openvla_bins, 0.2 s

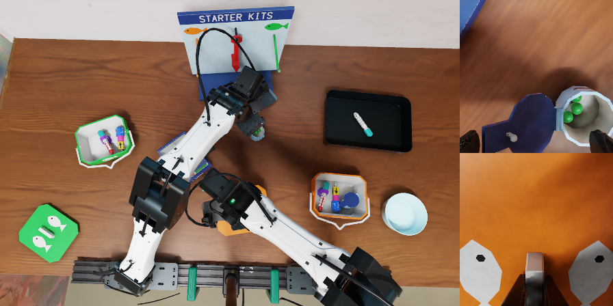R 32 158 778, 3 26 97, -16 -95 26, 9. L 60 -108 847, 30 1 95, 58 80 -19, 65. Camera 874, 0 -25 -97

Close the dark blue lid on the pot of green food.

148 127 125 127 129 134 0 128 130 133 128 129 128 173
